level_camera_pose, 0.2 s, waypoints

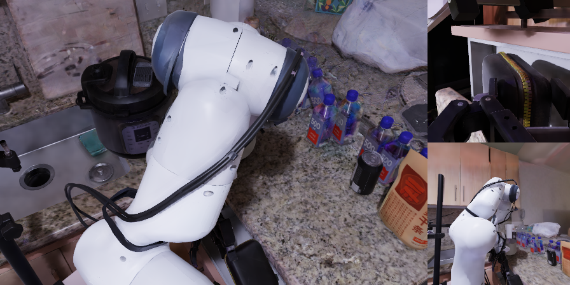R 36 917 494, 34 62 -71, -29 79 54, 54. Camera 921, 0 72 69, 100 0 0
R509729374534562429471579554054

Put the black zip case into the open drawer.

R510734373535564432471577557015
